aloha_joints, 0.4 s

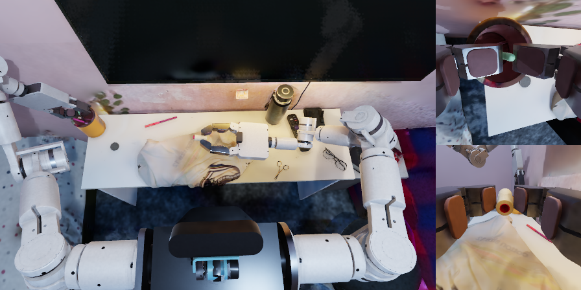R joints -13 76 -49 -61 62 -66 24, 461 50 176, 8 99 9, 100 -8 1, 26. L joints -148 -62 95 -71 -45 120 -7, 604 578 131, 15 -29 -95, -2 -96 29, 4. Camera 41 -1 1181, 36 -2 -93, -3 -100 0
[-2.584, -1.087, 1.657, -1.231, -0.786, 2.091, -0.128, 0.04, -0.227, 1.324, -0.857, -1.070, 1.075, -1.159, 0.421, 0.26]

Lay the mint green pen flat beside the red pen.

[-2.594, -1.095, 1.661, -1.232, -0.790, 2.102, -0.138, 0.04, -0.219, 1.322, -0.858, -1.089, 1.080, -1.146, 0.411, 0.26]
